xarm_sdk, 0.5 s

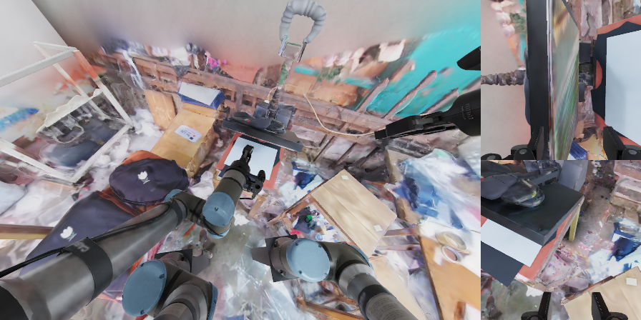R 249 -412 526, 48 -2 -88, -1 -100 2, 39. L 388 -106 284, 81 -45 -37, -32 19 -93, 58. Camera 53 5 747, 55 -12 -83, -12 -99 7
right.set_servo_cartesian([248.7, -412.1, 525.7, 179.0, -28.7, -0.3])
right.set_gripper_position(383)
left.set_servo_cartesian([387.7, -106.2, 283.9, -111.8, 0.3, -119.5])
left.set_gripper_position(566)

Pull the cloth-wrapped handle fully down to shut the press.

right.set_servo_cartesian([248.9, -412.0, 525.7, 179.0, -28.7, -0.3])
right.set_gripper_position(385)
left.set_servo_cartesian([434.9, -134.3, 404.6, -110.7, 0.1, -119.2])
left.set_gripper_position(563)
